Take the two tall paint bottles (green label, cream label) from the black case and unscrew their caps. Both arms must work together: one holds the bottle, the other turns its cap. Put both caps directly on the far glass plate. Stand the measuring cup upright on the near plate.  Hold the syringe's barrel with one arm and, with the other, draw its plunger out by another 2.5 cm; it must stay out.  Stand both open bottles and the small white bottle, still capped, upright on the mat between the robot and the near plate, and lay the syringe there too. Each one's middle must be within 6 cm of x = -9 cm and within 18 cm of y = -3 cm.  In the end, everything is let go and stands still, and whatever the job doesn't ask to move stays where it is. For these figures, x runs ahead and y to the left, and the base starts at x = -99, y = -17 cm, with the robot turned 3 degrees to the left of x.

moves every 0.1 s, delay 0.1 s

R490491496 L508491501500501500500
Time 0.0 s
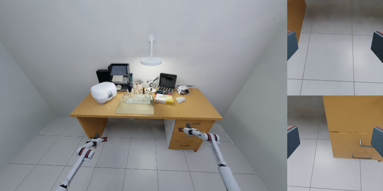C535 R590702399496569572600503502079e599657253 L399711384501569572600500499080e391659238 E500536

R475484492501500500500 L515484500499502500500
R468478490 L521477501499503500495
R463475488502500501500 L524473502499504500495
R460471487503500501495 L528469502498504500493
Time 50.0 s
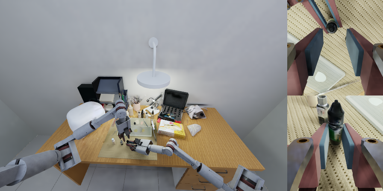C535 R470677349422548540545499589015e611652276 L469664349500600501421500438028e401623312 E500536

R500503500 L501505500
R500504500 L499504500
R500504500e497503494 L499504500e507510492
R500502500e497503494 L500502500e508510492
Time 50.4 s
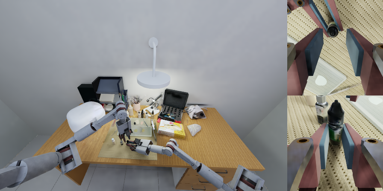C535 R470679349422547540545498589015e611652276 L469666349500600501421500438028e402625311 E500536

L502501499
hold
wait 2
L501503501
L503507501
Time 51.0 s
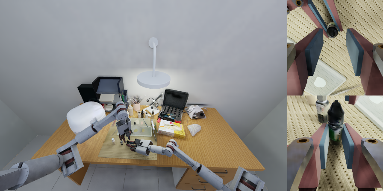C535 R470679349422547540545499589015e610652275 L470667348500600500421500438028e404627309 E500536

L502508501
L501508501e506509492
L500505500e507510491
L501505498
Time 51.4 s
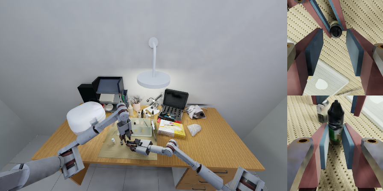C535 R470679349422547540545499589015e610653275 L470670349500600501421500438028e405629307 E500536

L501507499
L500506500
L499502500500500500495
L499500500500500500495e503504496
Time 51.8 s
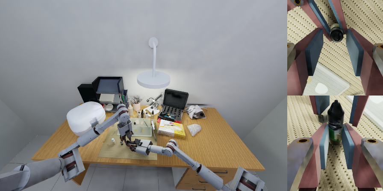C535 R470679349422547540545499589015e610653275 L471671349500600500421501438028e406630306 E500536

L500500500500500500490e504504497
L501500500500500500490
L500500500500500500490
L500500500500500500492
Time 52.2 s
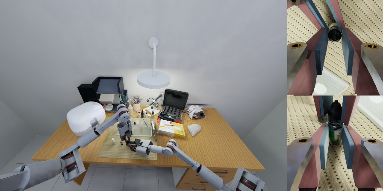C535 R470679349422547540545499589015e610653275 L470672349500600500421500438017e407631305 E500536

L500500500500500500495
L500500500500500500495
L500500500500481500505
L500500500500462500500
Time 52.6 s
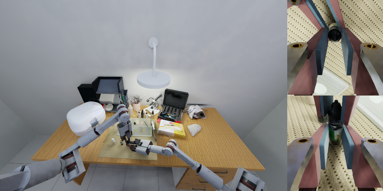C535 R470679349422547541545499589015e610653275 L470672349500600501425500433016e408632304 E500536

L502500499500455499500
L502500499500450499500
L502500498500449499500
L502500498499450499500e521507487
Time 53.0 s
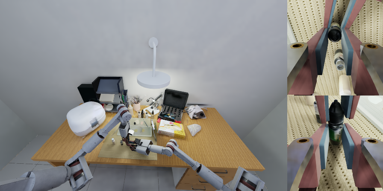C535 R470679350422547541546499589015e610653275 L470672349500600501489501401016e418637298 E500536

L502500499499454499500e515504492
L500499500500458500500
L501498499500470500500
L502497499500481500500
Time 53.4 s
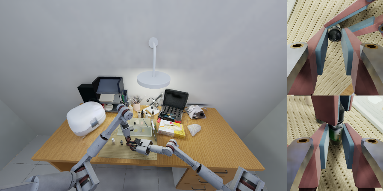C535 R470679350422547541546499589015e610653275 L470671349500600501554501416016e426640293 E500536

L502495499500483500500e498497505
L501493500500482500500e493496508
L498492501500491500500
L500492500
